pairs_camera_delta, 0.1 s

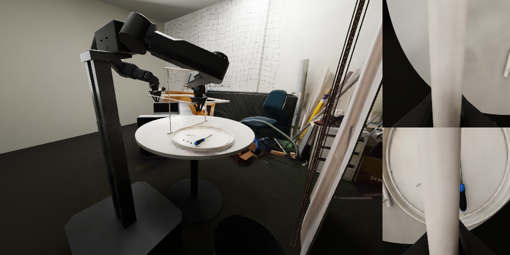R 51 -118 992, 4 92 38, 74 23 -64, 20. L -303 -234 1284, 5 92 38, 75 22 -62, 24. Camera 409, 0 -95 -31

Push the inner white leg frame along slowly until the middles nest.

R: position x=-6 y=+17 z=-11 rotation rx=-3.5 ry=-0.1 rz=-0.1 grip=-1 | L: position x=-17 y=+37 z=+4 rotation rx=-2.3 ry=-1.8 rz=+2.5 grip=+1
